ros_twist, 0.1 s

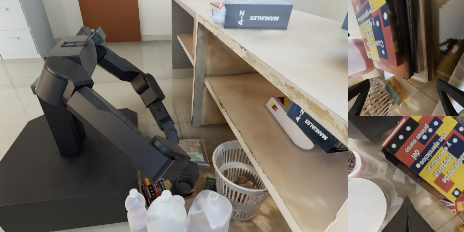R 336 -245 -280, -37 26 -89, 59 81 -1, 0. L 377 -50 -297, 4 -68 -74, -6 73 -68, 99. Camera 252 -850 573, 12 82 -56, 99 -14 0

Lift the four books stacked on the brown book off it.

right_twist: {linear: {x: -0.007, y: 0.001, z: 0.000}, angular: {x: 0.00, y: 0.00, z: 0.00}}
right_gripper: {position: 0.000}
left_twist: {linear: {x: 0.003, y: -0.047, z: -0.071}, angular: {x: 0.00, y: 0.00, z: 0.00}}
left_gripper: {position: 0.100}
